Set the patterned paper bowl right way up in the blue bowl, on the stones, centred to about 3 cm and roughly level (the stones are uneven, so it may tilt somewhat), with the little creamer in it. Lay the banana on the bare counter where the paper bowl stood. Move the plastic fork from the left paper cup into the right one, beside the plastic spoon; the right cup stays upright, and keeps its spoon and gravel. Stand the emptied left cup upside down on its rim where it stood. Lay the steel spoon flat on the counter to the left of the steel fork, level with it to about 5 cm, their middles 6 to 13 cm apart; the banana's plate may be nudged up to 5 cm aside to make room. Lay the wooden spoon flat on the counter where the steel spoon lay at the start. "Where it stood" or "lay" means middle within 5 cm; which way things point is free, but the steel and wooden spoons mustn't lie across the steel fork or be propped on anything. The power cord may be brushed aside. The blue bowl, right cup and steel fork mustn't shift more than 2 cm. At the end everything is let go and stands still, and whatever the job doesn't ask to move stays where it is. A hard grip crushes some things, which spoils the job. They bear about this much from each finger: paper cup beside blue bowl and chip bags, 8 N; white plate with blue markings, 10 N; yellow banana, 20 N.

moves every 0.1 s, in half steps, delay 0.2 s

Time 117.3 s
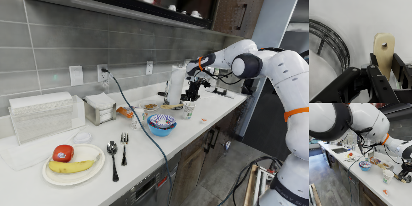C523 R583618524491600497551502414025e613520413

R502484500
R500488500
R498494500
hold
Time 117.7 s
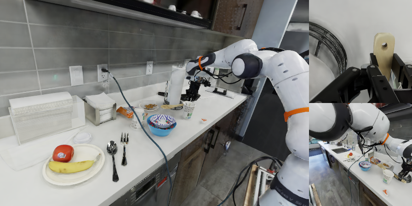C523 R584617524494600497550500413025e613520413

hold
hold
hold
hold
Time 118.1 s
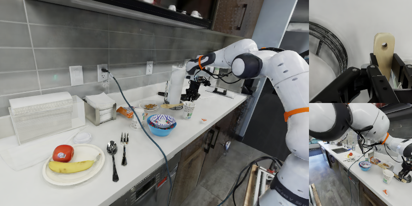C523 R583616524494600497550500413025e613519413

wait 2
R500454500
R498406500
R491364489
R483340479
R472374454500504500490
R464420432
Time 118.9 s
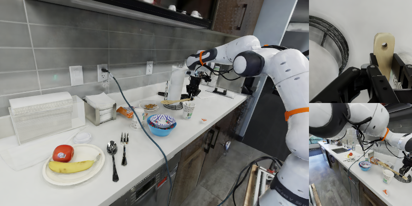C523 R582599523494600497550500413025e613514409

R460462416498508500490
R472492426498506500490
R476502423500506500490
R476504421502506500490
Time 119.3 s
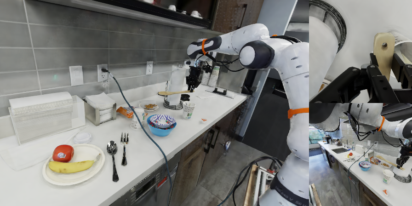C523 R576591514494600496547499412025e613507403

R471504412504508500490
R476500427504506502490
R474498423504506502490
R472498418504508502490
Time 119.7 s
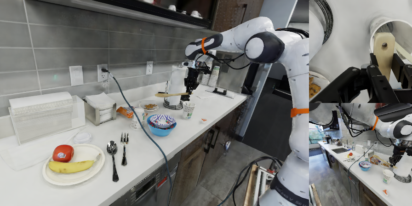C523 R570591503495600495545498411025e612499396

R469500412504510502490
R474498429506508502490
R472498426506506502490
R470496424506506502490
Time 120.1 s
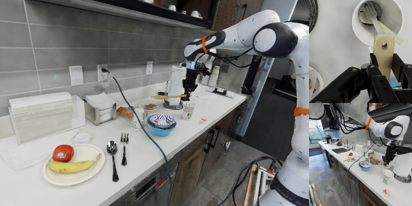C523 R565592492495600495541497409025e613494389

R466498416506508502490
R474496433506506502490
R472496428506508502490
R470496426506508504490
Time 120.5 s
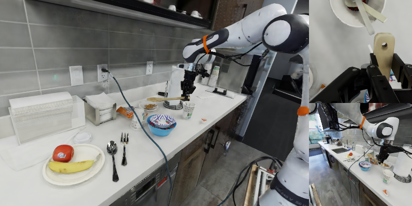C523 R561592482495600495539497408025e614490383

R466496420506510504490
R473496436506508504490
R469496434506510502490
R466496432506512502490
